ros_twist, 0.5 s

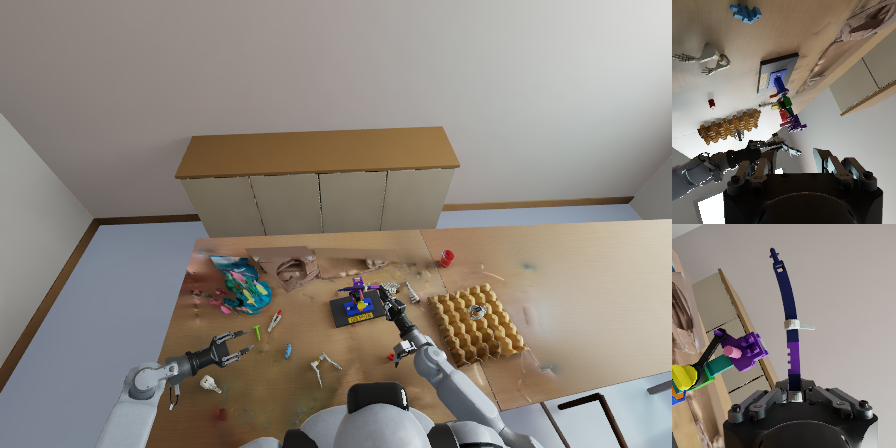R 540 -113 234, 90 42 9, 11 -42 90, 14. L 349 327 295, 50 -80 -33, 85 39 34, 43. Camera -54 53 1290, 66 -1 -75, -4 -100 -2

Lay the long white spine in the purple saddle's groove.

right_twist: {linear: {x: 0.054, y: 0.064, z: 0.030}, angular: {x: -0.54, y: -0.12, z: 0.00}}
right_gripper: {position: 0.000}
left_twist: {linear: {x: 0.000, y: 0.000, z: 0.000}, angular: {x: 0.00, y: 0.00, z: 0.00}}
left_gripper: {position: 0.043}
